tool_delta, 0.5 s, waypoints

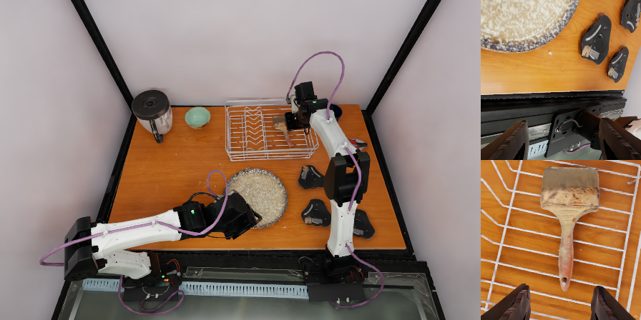R 193 803 681, -11 86 49, 98 2 20, 36. L 23 796 276, 63 74 23, 70 -67 26, 45. Camera 967, -2 84 54, 100 2 0

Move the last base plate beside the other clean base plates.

R509494469500507501501 L500500500500500500501
